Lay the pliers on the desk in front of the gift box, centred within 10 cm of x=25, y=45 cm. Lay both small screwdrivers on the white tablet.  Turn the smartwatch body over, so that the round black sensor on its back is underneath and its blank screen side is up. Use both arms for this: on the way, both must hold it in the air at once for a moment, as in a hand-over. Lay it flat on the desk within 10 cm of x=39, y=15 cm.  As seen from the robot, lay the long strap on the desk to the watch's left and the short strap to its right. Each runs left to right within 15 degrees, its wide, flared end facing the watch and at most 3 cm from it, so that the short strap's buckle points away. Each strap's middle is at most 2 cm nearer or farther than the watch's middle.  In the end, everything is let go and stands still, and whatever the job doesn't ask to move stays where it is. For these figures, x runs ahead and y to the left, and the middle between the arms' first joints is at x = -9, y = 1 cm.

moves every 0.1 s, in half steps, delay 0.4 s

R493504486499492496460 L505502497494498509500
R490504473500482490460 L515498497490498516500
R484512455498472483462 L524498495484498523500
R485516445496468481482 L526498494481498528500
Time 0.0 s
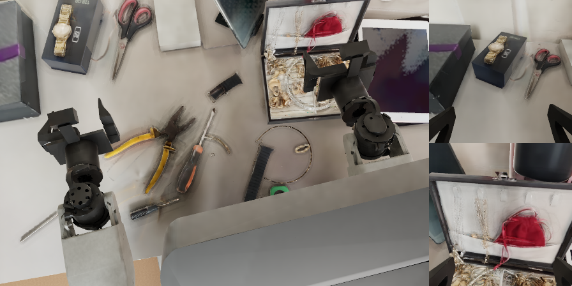C578 R558712342478537590597503522089e590700186 L436712311476539589596500527089e482700160

R479514441496466481500 L524496494481498535500
R479514441497466479500 L528498494482502533500
R479514441495464478500 L528498494484506533500
R479514443495464478500 L526498494483506535500
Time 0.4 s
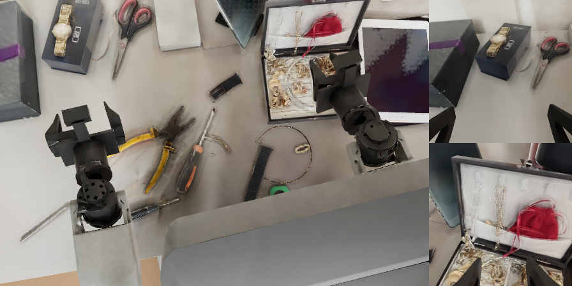C578 R555714336468540586593497536039e599698184 L438715310468544584595515528089e481700159

R480512446495466478500 L531500491483510535500
R476512445495466480500 L535500492484514531500
R476512445495464480500 L535502490485520529500
R476512447495464478500 L535504490483524527500e445490489
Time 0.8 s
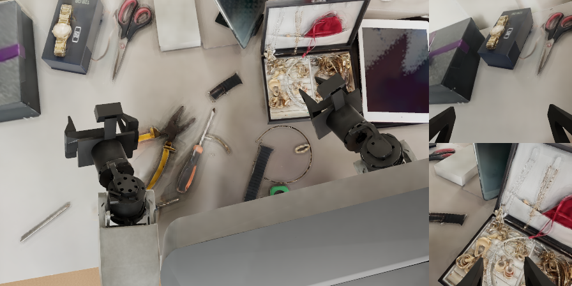C578 R549717323454548574580487558037e617692183 L443716308458546578588542523089e476700158

R477510449497464479500 L538506489481530520500e441488490
R475508451496464481500 L542506488481530512500
R476506455496466481500 L544504488480532499500
R475504459496466481500 L536502488479532495500
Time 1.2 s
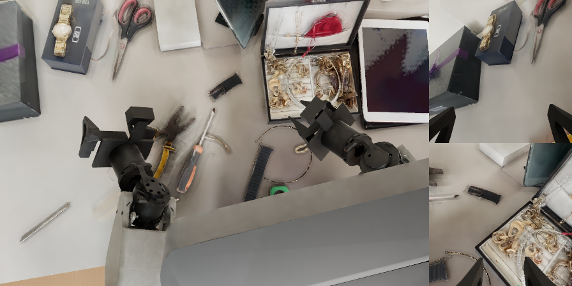C578 R542722309444561556558481579037e634686189 L452718306457546578576564504089e464698156

R473504458496464481500 L527496492480528491500e444492511
R474504461496464481500 L528496494479528487500e461496517
R475504465498466481500 L532498493476522480500
R475502467498466481500 L532496495477520478500
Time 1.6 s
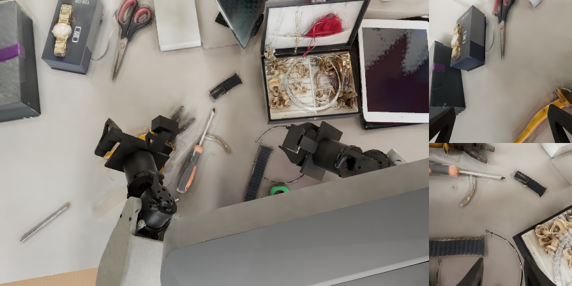C578 R537725298440570540537480591037e644682198 L460721303471557577574564480089e452696155

R473502467498466483500 L521494497476518480500
R472502471498466483500 L519496496474518479500e524520530
R472502473497466485500 L521496499475512477500
R472502473497466485500e476524564 L531498499476510474500
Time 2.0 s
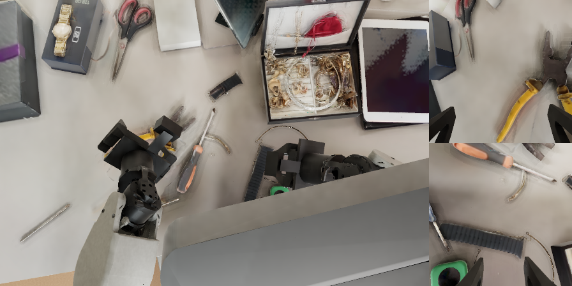C578 R531728285442579519510483598037e651680212 L466723301492572568575550457089e443695159

R481500493500478490500e475522537 L522494503486506482500e541522524
R480498499499486494500 L501496504490504489500e527516523
R479500487498484493500 L504498501487506487500
R479500485498482493500 L506498499487506487500
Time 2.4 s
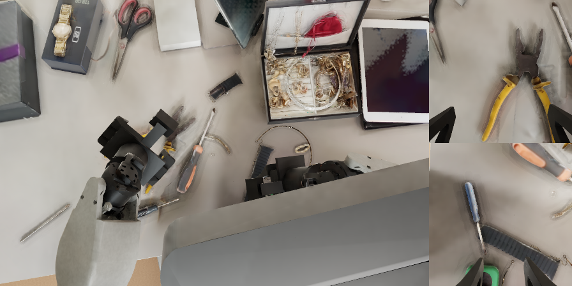C578 R526731272451587498479490597037e651682227 L471724298514585550575524438089e443698166

R485496504501488496500e475520517 L495494505490504491500e511510523
R489496510502494499500e478518499 L497494503495502495500e534514514
R487498501500496498500 L505496503497502495500
R488500491499492498500 L516496500494504490500
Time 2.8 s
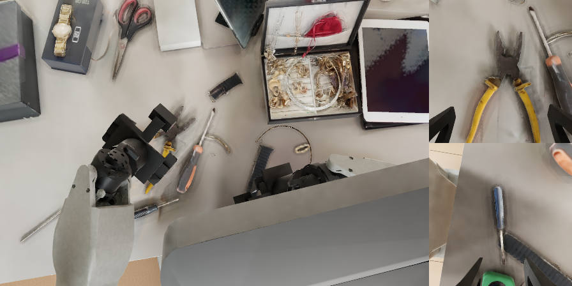C578 R523732267456589490468495595037e648684232 L471724298521588542575513435089e447701170

R489500493499490498500 L508496500494504492500e531512516
R488496507500492498500e476518496 L498496501495502495500e541514516
R488498505500494498500e474520490 L501494504496500493500
R485498501 L521496499496504491500
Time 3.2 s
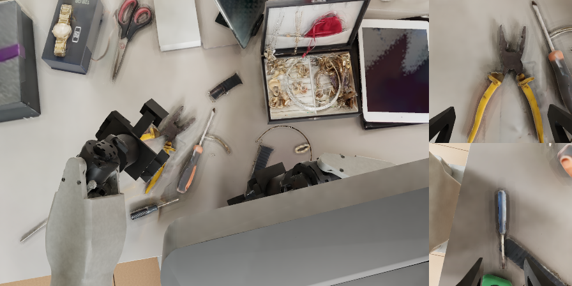C578 R521733264460591485462499592037e644687234 L470725298526590536574505433089e450703173

R493498496 L507494504e525506508
R499498504 L504494501e524506504
R498498508 L508494502
R500498508 L515494499
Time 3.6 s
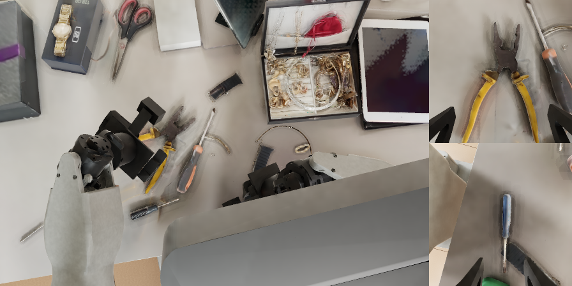C578 R520732265462591484459499591037e641689235 L469725297529590532574500433089e453704175

R500498508
R499498504
R499498504
R499498504
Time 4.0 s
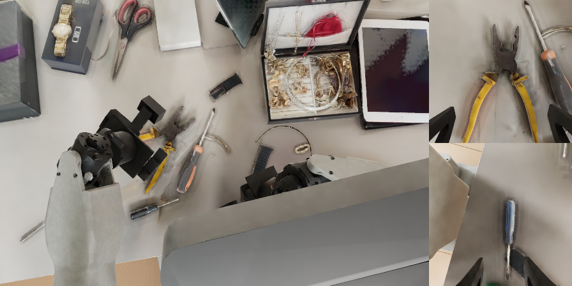C578 R519733264462591483458499591037e641690234 L469725298529590532574500433089e455705176

hold
hold
hold
hold
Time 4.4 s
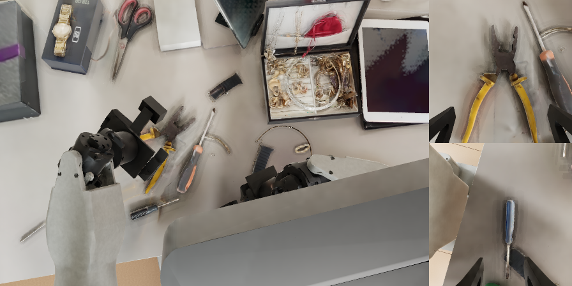C578 R519732265462591483458499591037e641690234 L469725298529590532574500433089e455705176

R492510498 L508512508500500500465
R485518494 L519522517500502500465
R477534492500504500500 L528534527500502500478
R468542486e459528455 L535540533e575516530
R472548487500504500500e457528448 L534544537e591516532
R475550477496506501500 L543548535499500496500e591512532
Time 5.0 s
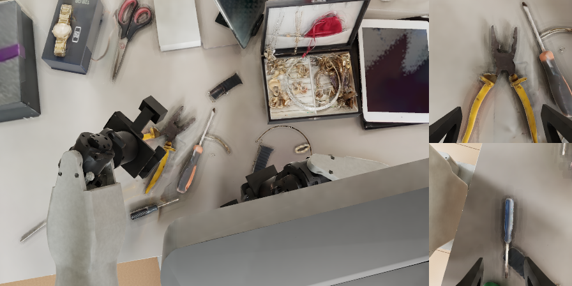C578 R519734265462591484458499591037e640690233 L469726298529590532574500432066e457705177

R482540481 L537556527
R490534491 L522558520500502498500
R493522496e481510475 L508554508
R493514494e480510473 L503548503e544500504
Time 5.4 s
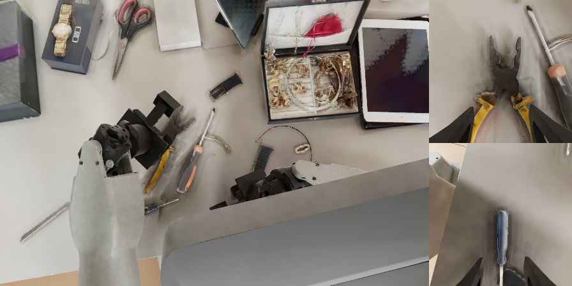C578 R513742263461591485461498592037e634695227 L476736304529591531573500432052e468707181

R493508488498500500463 L501532502e544500504
R496504491498500500463 L511520505
R499504498500500500477 L513512499500500498460
R500502502502500500489e495502488 L501508496500500500460
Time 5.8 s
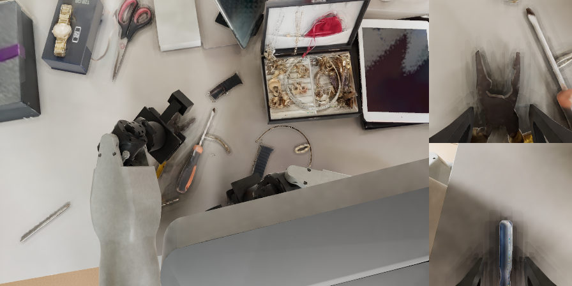C578 R513747264462591486462498592037e631696224 L479745307530590530572500430052e475708183

R500502502502500500489e495502488 L499504498500500500461
R499504498500502500489 L499504498500500500464
R499504498 L499504498500500500464
L499504498500500502464
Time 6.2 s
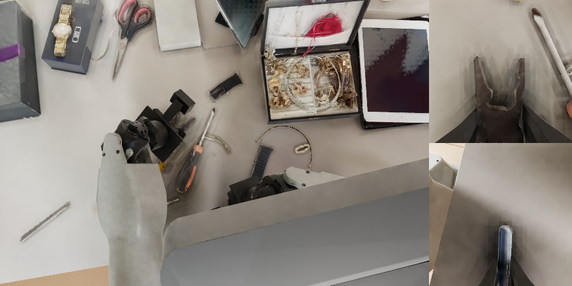C578 R512747262462591484461500592012e630697222 L480747309531590532572500431038e481708185

R506478501 L499504498
R513456505
R519438507 L497486497
R522436511e513492499 L497472497
R513460505e499500485 L493460496
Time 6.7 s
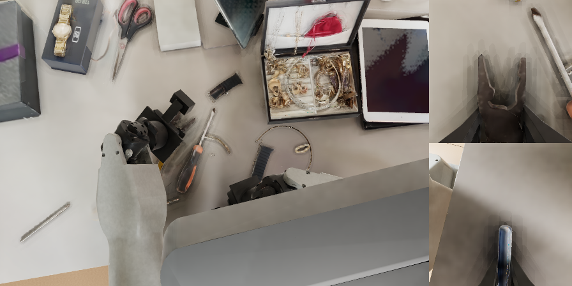C578 R512747262462591485461499592012e630697221 L480747308531590532572500430037e481708184

R502482500 L494452499500500500468
R497498485 L496452501502500499470e501502506
R500498492 L497458503502500500470e506502508
Re485506476 L499464506502500500470
